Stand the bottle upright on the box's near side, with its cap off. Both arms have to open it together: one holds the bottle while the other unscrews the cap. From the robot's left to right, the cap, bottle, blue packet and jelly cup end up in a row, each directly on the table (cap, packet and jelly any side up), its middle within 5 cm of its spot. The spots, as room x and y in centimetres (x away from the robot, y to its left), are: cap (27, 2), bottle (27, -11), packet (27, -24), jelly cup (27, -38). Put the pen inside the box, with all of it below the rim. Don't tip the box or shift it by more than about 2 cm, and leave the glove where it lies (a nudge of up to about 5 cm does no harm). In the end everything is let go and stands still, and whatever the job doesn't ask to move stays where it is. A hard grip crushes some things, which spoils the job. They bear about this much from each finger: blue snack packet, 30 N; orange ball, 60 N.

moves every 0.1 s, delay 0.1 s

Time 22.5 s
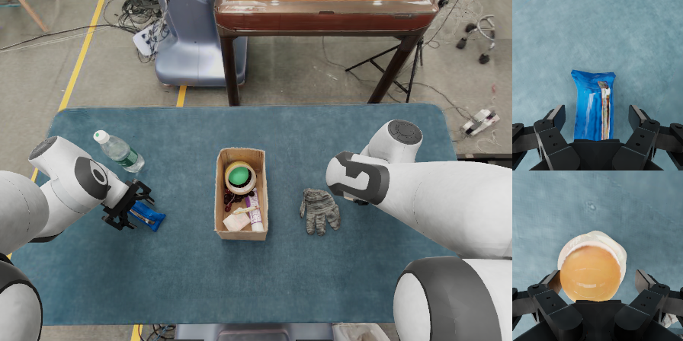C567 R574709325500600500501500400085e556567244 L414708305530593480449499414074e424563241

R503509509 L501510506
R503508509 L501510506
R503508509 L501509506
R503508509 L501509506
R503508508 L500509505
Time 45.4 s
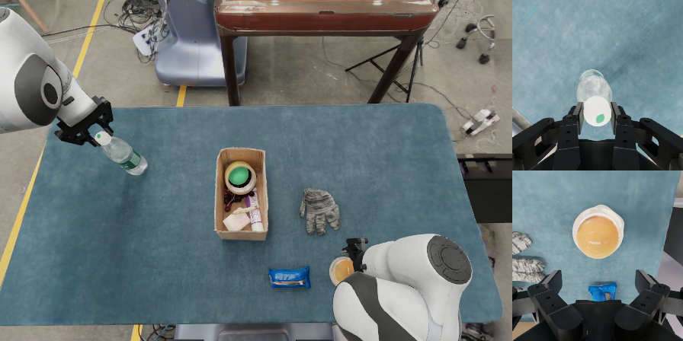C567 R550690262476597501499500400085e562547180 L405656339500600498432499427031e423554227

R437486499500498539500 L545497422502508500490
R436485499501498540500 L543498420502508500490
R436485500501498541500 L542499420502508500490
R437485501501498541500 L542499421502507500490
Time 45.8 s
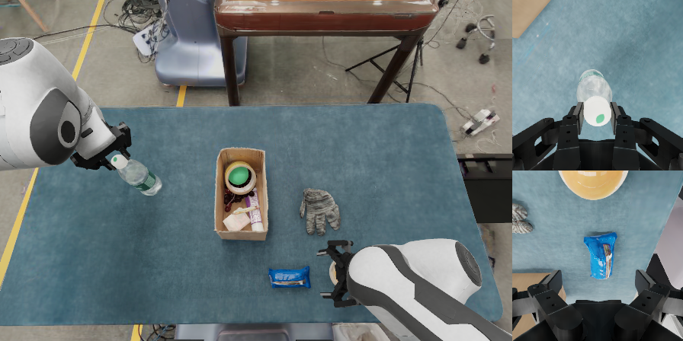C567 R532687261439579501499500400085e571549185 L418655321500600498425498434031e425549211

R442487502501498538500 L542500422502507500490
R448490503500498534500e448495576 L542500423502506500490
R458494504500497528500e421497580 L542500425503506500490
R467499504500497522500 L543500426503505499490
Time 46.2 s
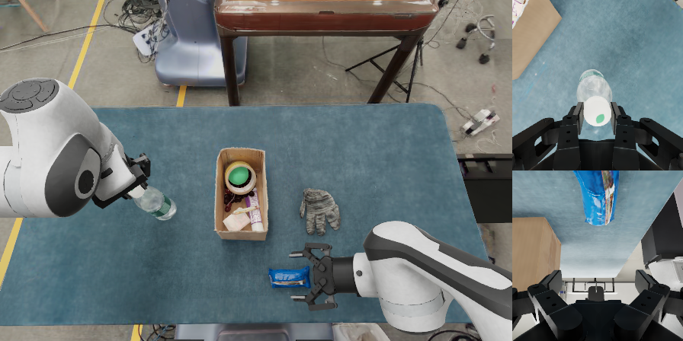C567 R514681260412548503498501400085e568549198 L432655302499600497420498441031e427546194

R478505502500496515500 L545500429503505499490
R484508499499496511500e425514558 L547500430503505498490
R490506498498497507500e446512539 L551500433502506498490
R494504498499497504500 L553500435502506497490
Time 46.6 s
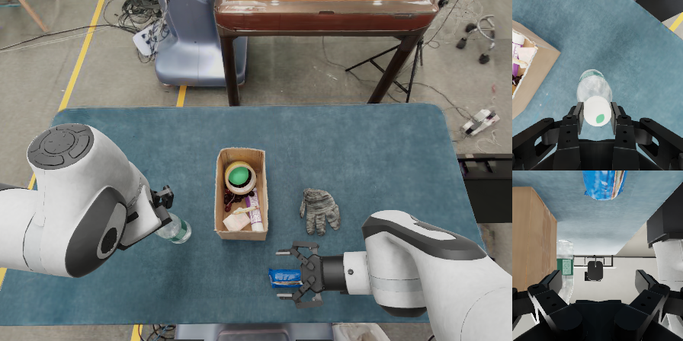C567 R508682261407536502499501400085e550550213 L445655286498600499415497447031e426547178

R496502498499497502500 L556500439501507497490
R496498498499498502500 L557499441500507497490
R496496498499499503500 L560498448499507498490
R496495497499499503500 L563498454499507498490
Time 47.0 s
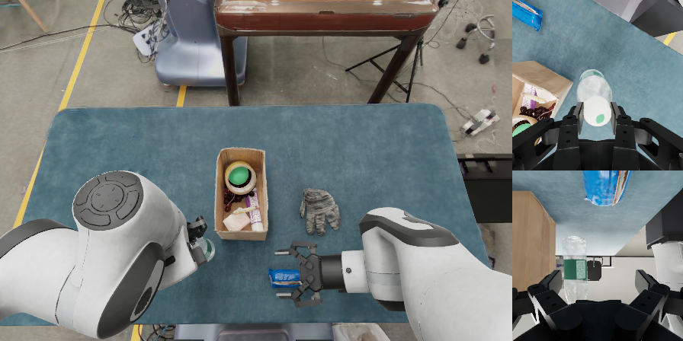C567 R508683261407536500500501400085e544551217 L463655272498600501410499456031e424550168

R496496497499499503500 L562500461499506498490
R497499497 L561503465498505498490
R498500498 L551507473498504498490
L543511480498503498490
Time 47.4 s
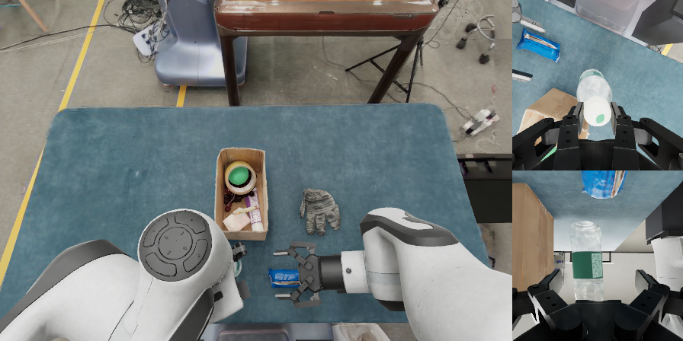C567 R507682261406534500501500400085e543551217 L481654262498600502407499464031e423550166

L529516488498501498490
L519520493497500498490
L511520496497498498490
L508518497497498497490
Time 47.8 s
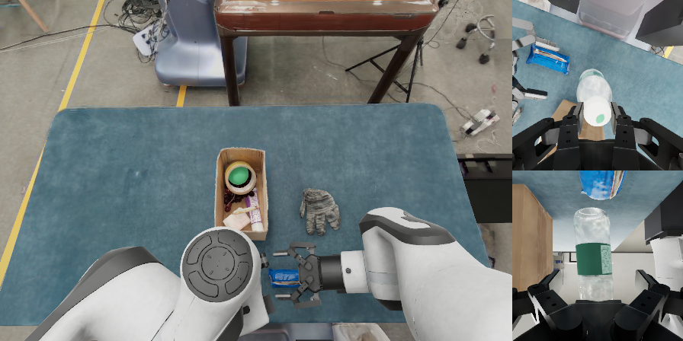C567 R507682261406534499501500400085e543552218 L487658260498600502406498467031e424549169

L506513496498497497490
L505508495498497497490
L504505495499498498490
L503503495499498498490
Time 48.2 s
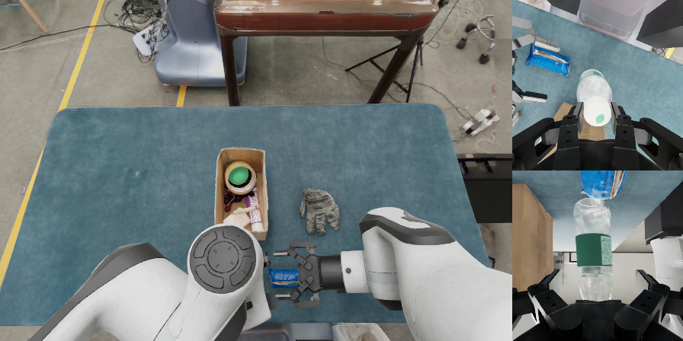C567 R507682261406534499501500400085e543552218 L488661261498600501406498467031e426548172

L503503495499498498490
L503503495499498498490
L503503495499498498490
L502503496
L500503497
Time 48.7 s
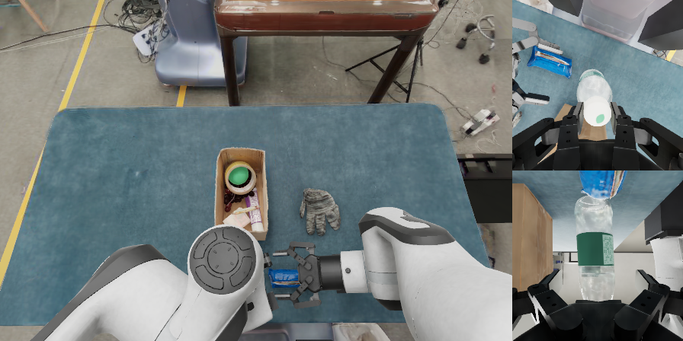C567 R507682261406534499501500400085e543552218 L489661260499600500406499466031e425548172

L499502499
L498501500
L498501500
hold
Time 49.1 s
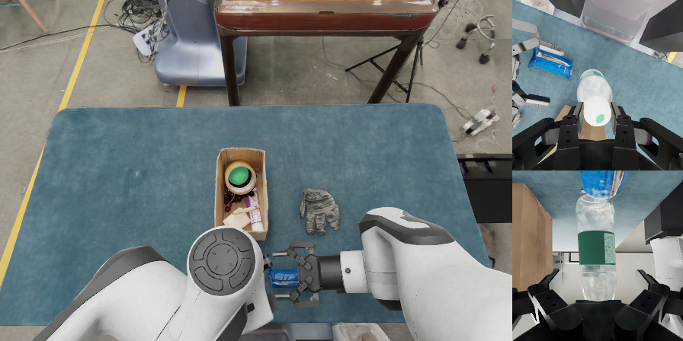C567 R507682261406534499501500400085e543552218 L489661259500600500406500465031e425548172

hold
hold
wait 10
R491505501
R481510503
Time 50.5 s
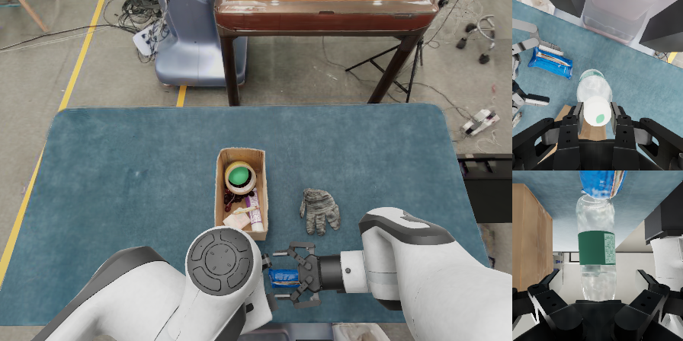C567 R507682261406534500500500400085e542552218 L489661259500600500406500465031e425548172

R471514502
R466519499
R467519498
R469518498499497499500
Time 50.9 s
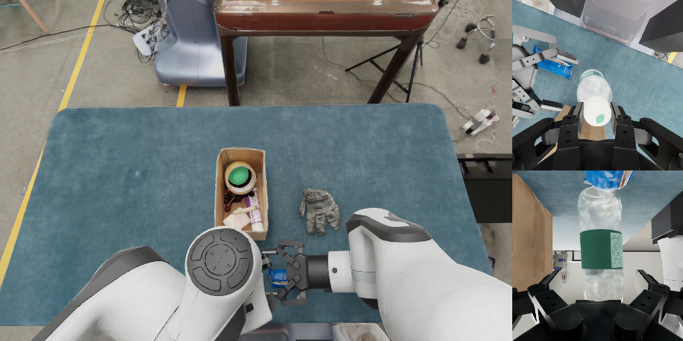C567 R498685262406533502499501400085e537553220 L489661259500600500406500465031e425548172

R474515499499497499500
R478513500
R483510500
R487508500e486506505
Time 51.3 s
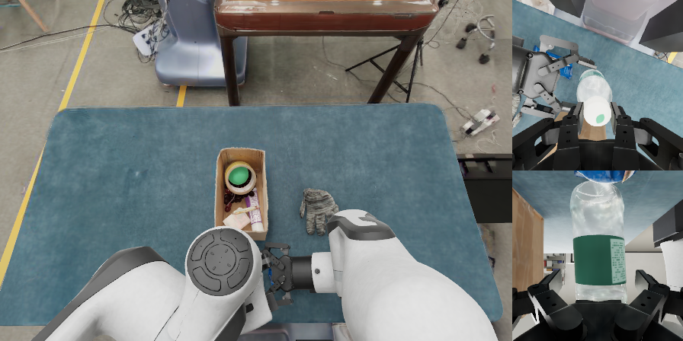C567 R491689261406534500500500400085e531555221 L489661259500600500406500465031e425548172

R491506499
R495504500
R499503501
R501502502
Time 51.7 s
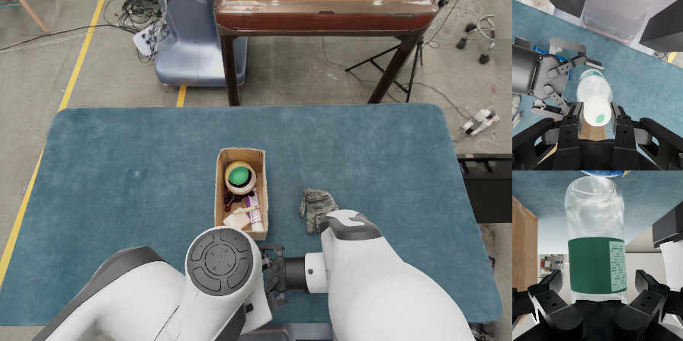C567 R488689261406534499501500400085e529556222 L489661259500600500406500465031e425548172

R501502502500500500460
R500502502500500500460
R500502501500500500460
R499502500500499500460
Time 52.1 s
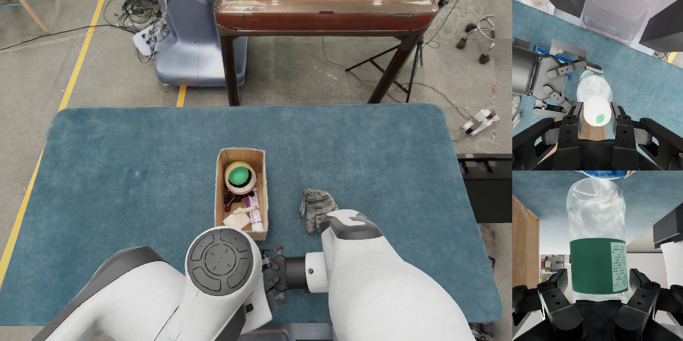C567 R489690261406534500500500400063e529556222 L489661259500600500406500465031e425548172

R499501500500499500460
R499501501500499500460
R499501501500499499460
R499501501500499499460
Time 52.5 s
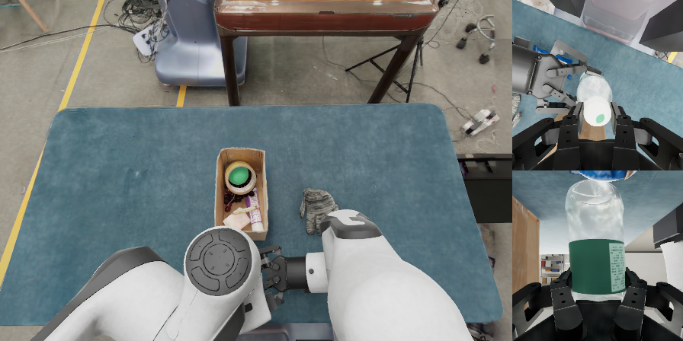C567 R489690261406534500500500400053e529557222 L489661259500600500406500465031e425548172

R499501501500499499460
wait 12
L500500499500486500490
R499501500 L500500500500472500490
L500499500500453500490
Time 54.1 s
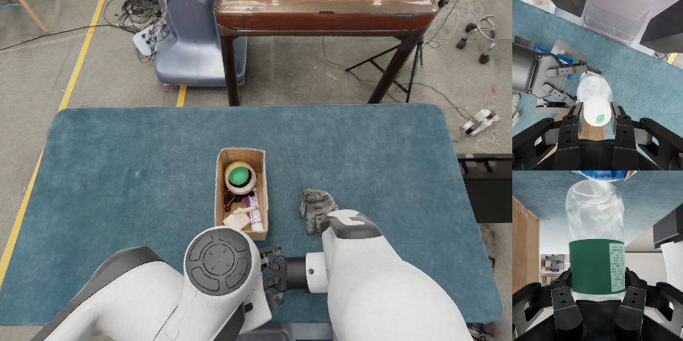C567 R489690261406534500500500400053e529557222 L489661260500600500410500457031e425549171

L500499500500439501490
L500499499500431501490
L500498499499428501490
L500497499499427501490
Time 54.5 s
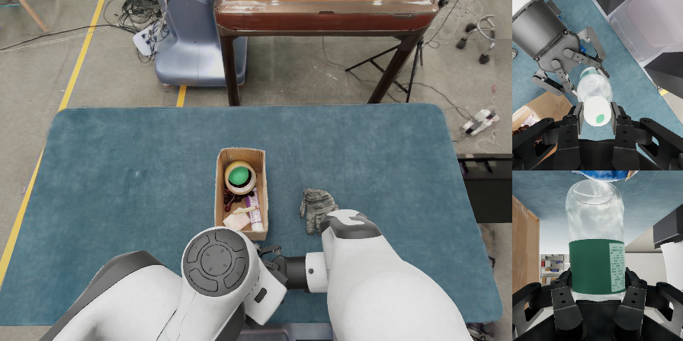C567 R489690261406534500501500400053e529557222 L489661260501600501451501413031e428549168

L500495499499426501490
L500494499499426501490
L500492499498426502490
L500491498498426502490
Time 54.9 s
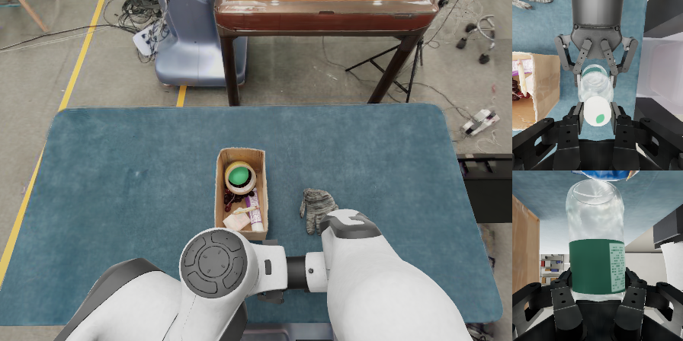C567 R489690261406534500501500400053e529557223 L489661260502600501522501402031e433551164

L501492498498426501490
L501493498498426501490
L501494498498426501490
L501493498498433502490
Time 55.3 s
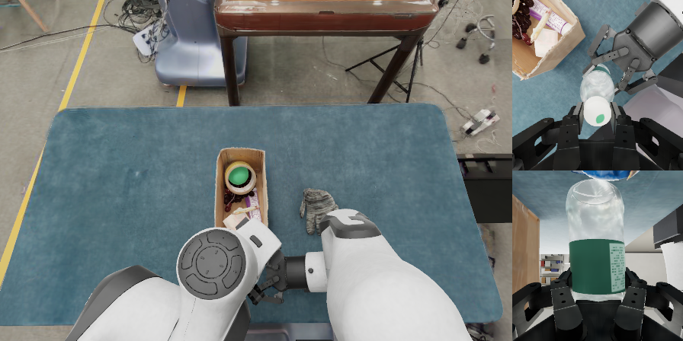C567 R489690261406534499501500400053e528557223 L488660260502600501581499442031e438554159

L501493498498440502490
L502487498498460502490
L502481498498476502490
L503476498498488502490
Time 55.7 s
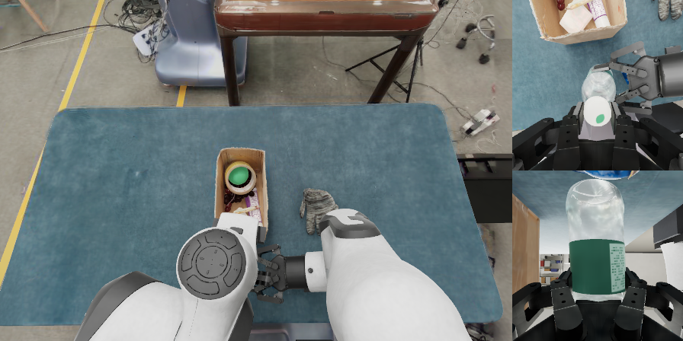C567 R488690261406534499501501400053e528557222 L488659260501600501599499484031e442556155

R502501499 L503472498498493501490
R502501499 L503473498498495501490
R502501499 L503475498499496501490
R502501499 L504480499499497501490
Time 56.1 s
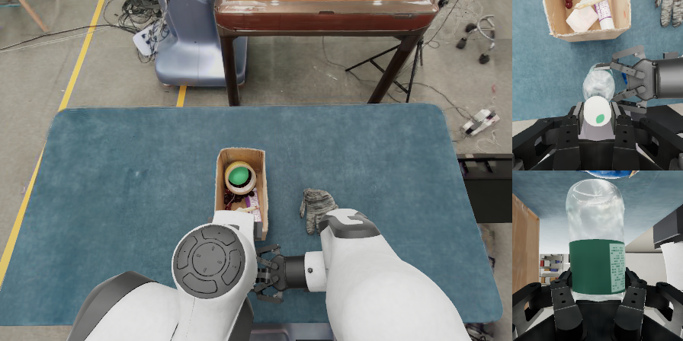C567 R488690261406534499501501400053e528557222 L488654260501600501599499488031e442557153

R502501499 L503485498499498502490
R502501499 L503488498498498502490
R502501499 L503489498498498502490
R502501498 L503489499498498502490
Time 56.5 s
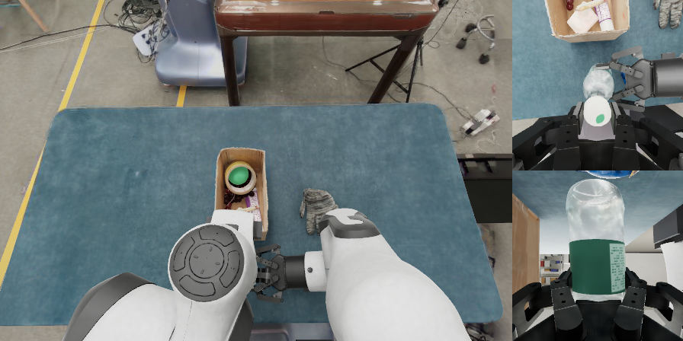C567 R488690262406534499501500400053e528557222 L488653260501600501599499488031e442558152

R502501498 L504489499498498502490
R502501498 L503490500
R502501498 L501494501
R502501498 L500498500
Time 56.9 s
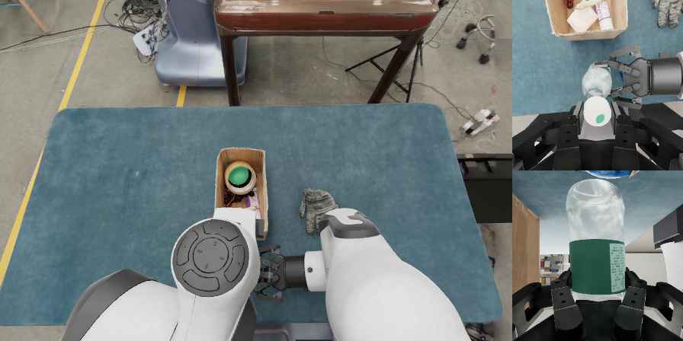C567 R488690262406534499501500400053e528557222 L489650259501600500599499490031e443558152

R501501498
R501501498 L500502499
R501501498 L500502500
R501501498
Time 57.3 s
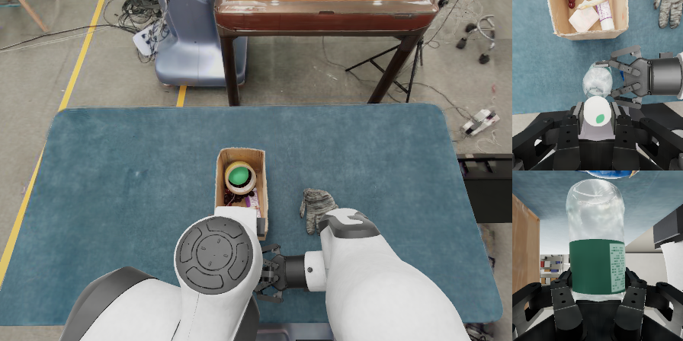C567 R488690262406534499501500400053e528557222 L489650259500600500600500490031e443558152

R501501498
R501501498
R501501498
R501501498 L490499499
R501501498 L479496497
R501501498 L461500496
R501501498 L445504495
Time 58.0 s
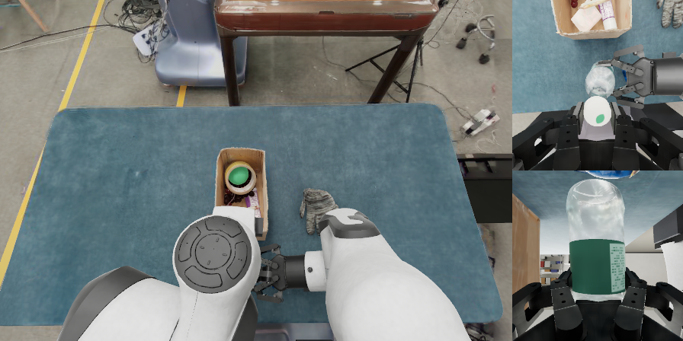C567 R488690262406534499501500400053e528557222 L485650259499600499600501491031e443559151

R501501498 L440522496
R501501498 L440538496
R501501498 L449556500502502498490
R501501498 L456568505503502498490
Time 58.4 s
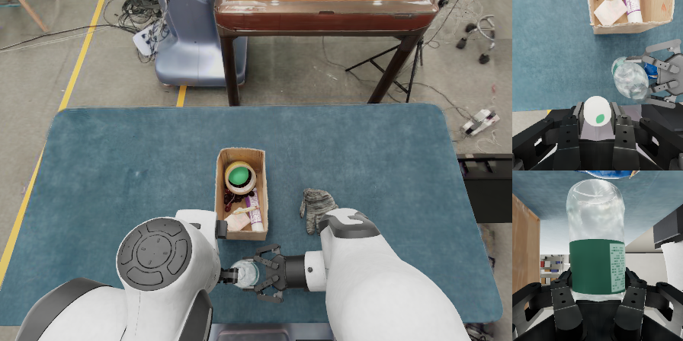C567 R488690262406534499501500400053e528557222 L469657259498600498600502492031e442559150

R501501498 L464576507502502497490
R501501498 L471581508501502497490
R501501498 L479584508500502497490
R501501498 L484585507499502497490
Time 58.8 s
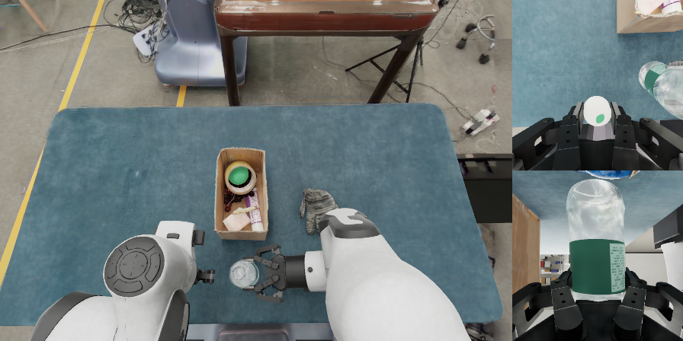C567 R488690262406534499501500400053e528557222 L457678261497600502600503492031e443555161

R501501498 L492579505498502496490
R501501498 L498574503497501496490
R501501498 L503562501497501496490
R501501498 L507552500498500496490
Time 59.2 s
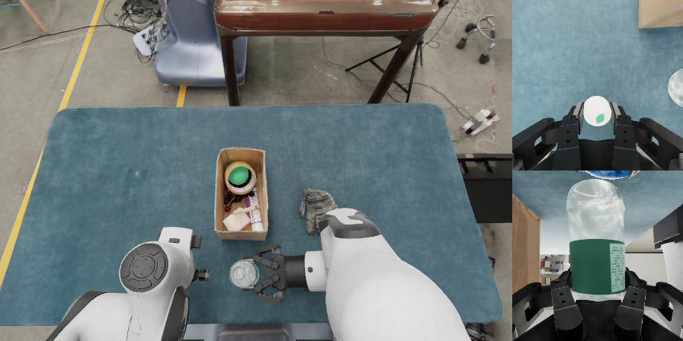C567 R488690262406534499501500400053e528557222 L452698262495600501599505490031e442548188

R501501498 L510540500498499495490
R501501498 L512532500499499494490
R501501498 L512524501499498493490e456511563
R501501498 L511520500500498494490e464511551
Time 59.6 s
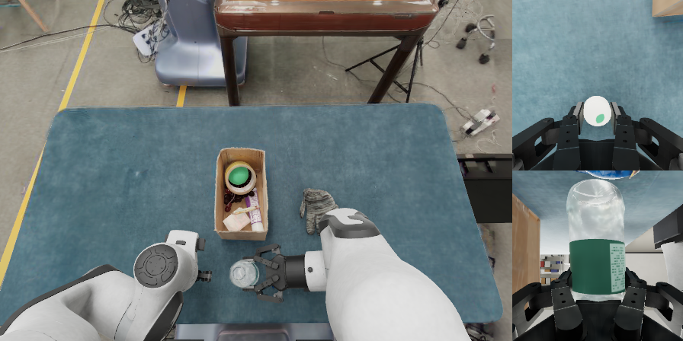C567 R488690262406534499501500400053e528557222 L453707263495600500599505488031e434549209

R501501498 L509515499499497494490
R501501498 L510511497499498495490
R501501498500500500533 L511506497499499496525
R501501498500500500533 L509503497500499497525
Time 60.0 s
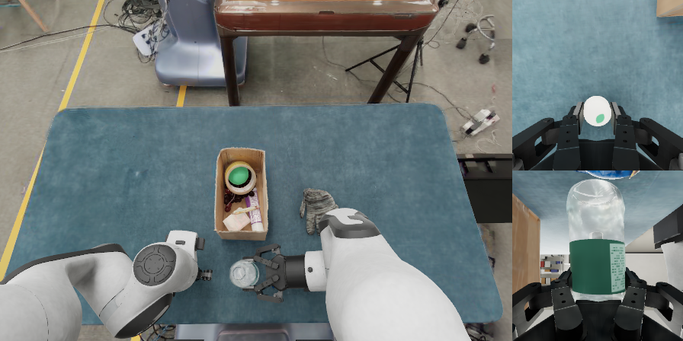C567 R488690262406534499501500400053e528557222 L453710263498600500599502490031e428550218

R501501498500500500533 L508502498500499498525
R500498498500500501525 L507502498500499498519
R499497498500500502516 L506502498500500498510
R498496498500500502507 L504502498
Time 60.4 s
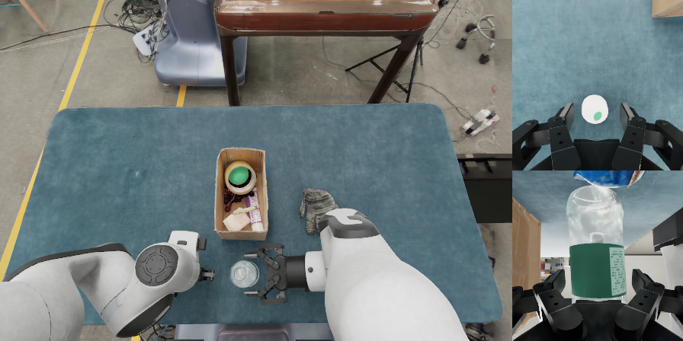C567 R489691262407536499501500400085e528557222 L455711263499600500600501490056e428551219

R498496498 L501501498
R498496498 L500501499
R498496498
R499497498
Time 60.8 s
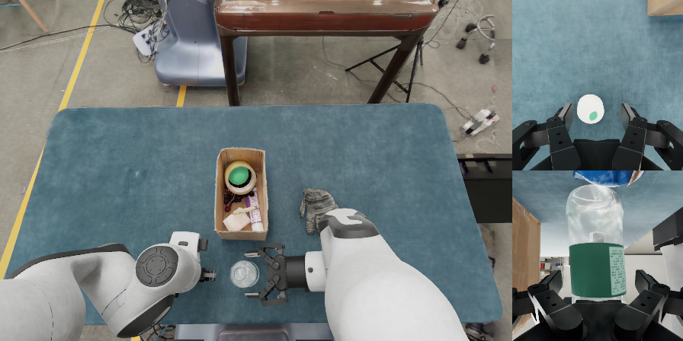C567 R489691261406535499501500400085e528557222 L455711262500600500600500491056e427551220

R499498499
hold
hold
hold
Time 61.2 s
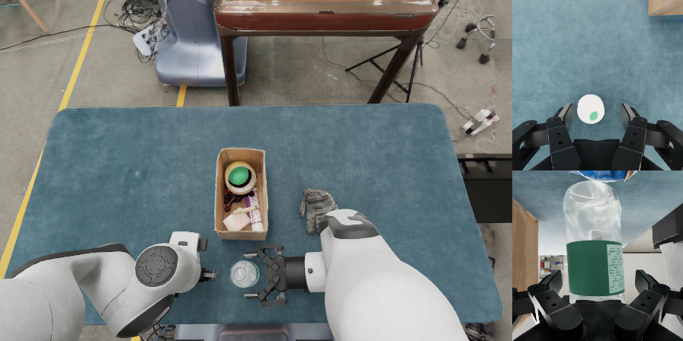C567 R489690261406534499501499400085e528557222 L455711262500600500600500490056e428551219

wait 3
R510496500 L497489500
R520492500 L495479500
R534487501 L491464500e557487411
R544482502 L483451497e563489382
R545479502 L478443493501502504500e562493365
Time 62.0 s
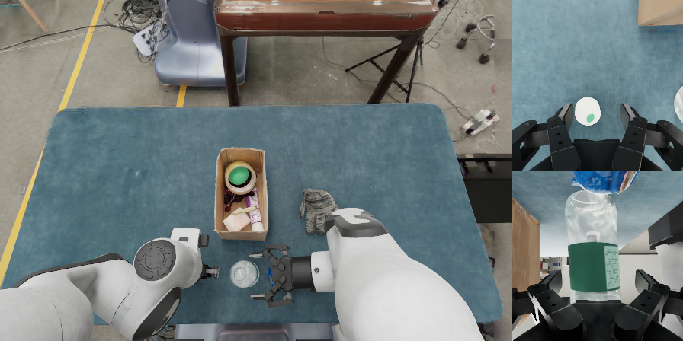C567 R496689261407535497503499400085e532556222 L457708264503600499600497493056e432550212

R543478501 L480436491501502503500e557500355
R531481500 L488437491503503501500e547505364
R522484500 L494444493504504500500e535511381
R511489500 L496460495505504501500
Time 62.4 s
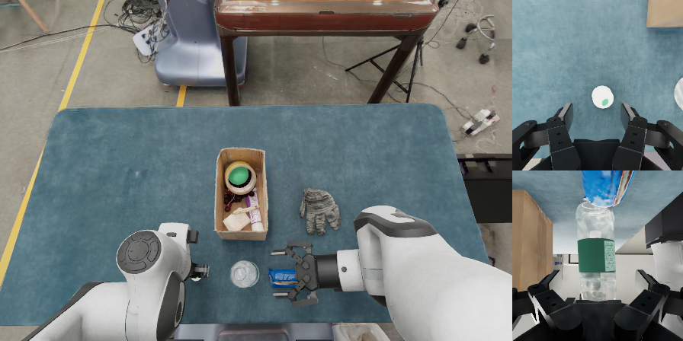C567 R508684261406534499501501400085e540553221 L453695264501600498600499492056e443548191

R505493500 L494478494503502501500
R501496500 L495491492
R501498500 L497498491
L500500492
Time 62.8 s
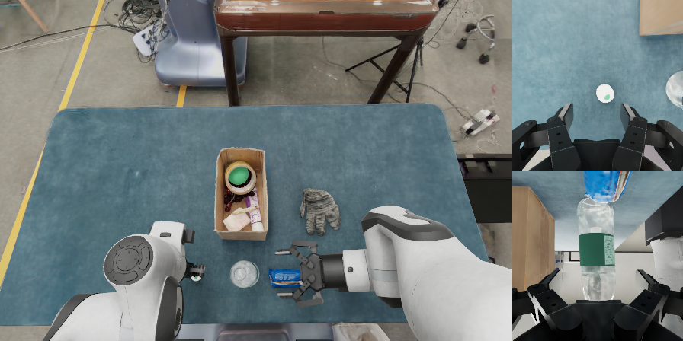C567 R508683261406533499501501400085e542552219 L451690264499600502600502491056e447550176

L501500492
L501499494
R502499501 L501498496
L500498498
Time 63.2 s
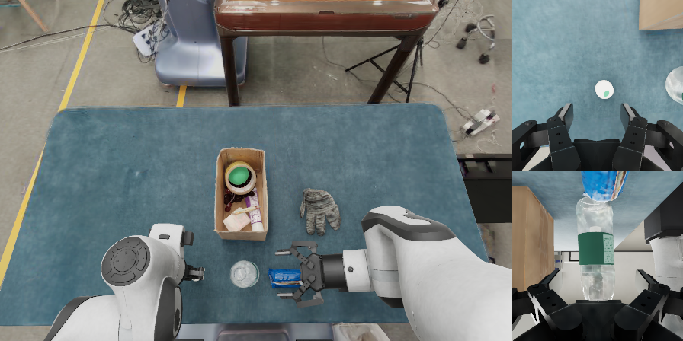C567 R508682261406533499501500400085e543552219 L451690262500600500600500491056e447550175

hold
hold
hold
hold
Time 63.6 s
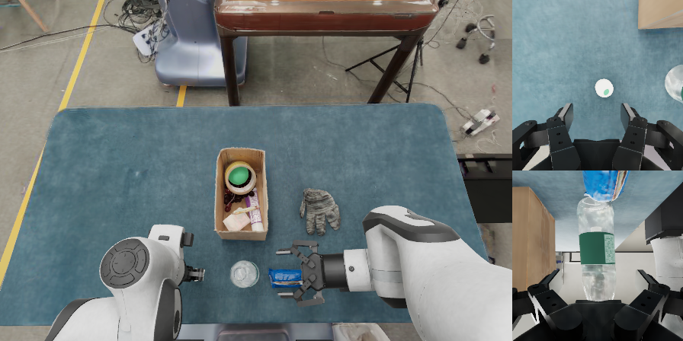C567 R509682261406534499501500400085e544552218 L451689262500600500600500491056e447551174

hold
hold
hold
hold
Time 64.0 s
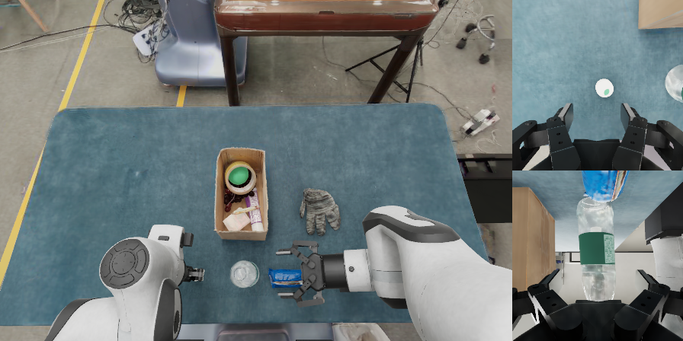C567 R509682261406534499501500400085e544552218 L451689262500600500600500491056e447551174

hold
hold
hold
hold
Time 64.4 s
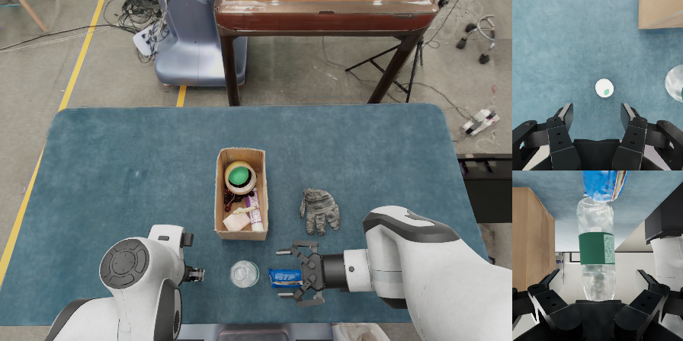C567 R509682261406534499501500400085e544552218 L451689262500600500600500491056e447551174

hold
hold
hold
hold
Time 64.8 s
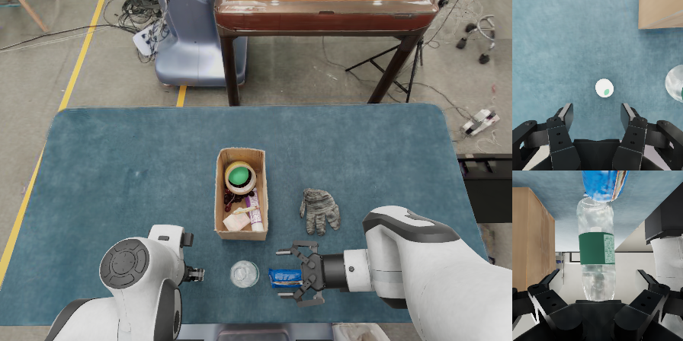C567 R509682261406534499501500400085e544552218 L451689262500600500600500491056e447551174

done
